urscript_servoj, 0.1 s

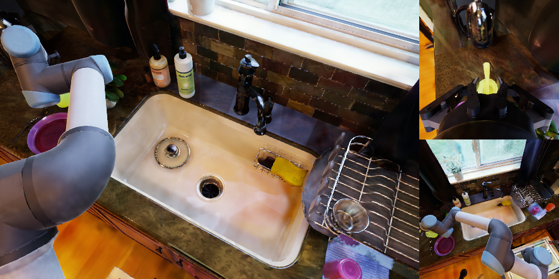R joints -132 -40 56 -144 -79 -14, 818 -484 177, 59 -26 -77, -40 -91 0, 45. Camera -18 -148 805, 27 -47 -84, -88 -48 -1
servoj([-2.2992, -0.6961, 0.9701, -2.5196, -1.3711, -0.2412])
rq_move(120)

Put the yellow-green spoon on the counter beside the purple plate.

servoj([-2.2987, -0.6915, 0.9678, -2.5205, -1.3712, -0.2410])
